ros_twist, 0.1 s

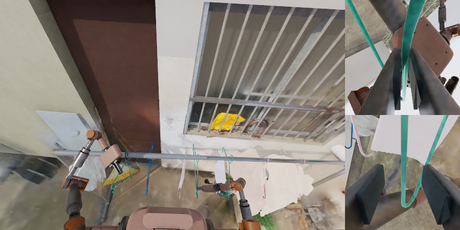R 323 -241 1331, 18 70 -70, 32 -71 -63, 38. L 324 298 1580, -71 -64 -29, 41 -71 57, 7. Camera -49 -1 2470, 71 -2 -71, 1 -100 4

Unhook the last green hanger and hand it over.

right_twist: {linear: {x: 0.010, y: 0.029, z: -0.030}, angular: {x: 0.00, y: 0.00, z: 0.00}}
right_gripper: {position: 0.036}
left_twist: {linear: {x: 0.041, y: 0.000, z: -0.051}, angular: {x: -0.04, y: -0.37, z: 0.00}}
left_gripper: {position: 0.000}
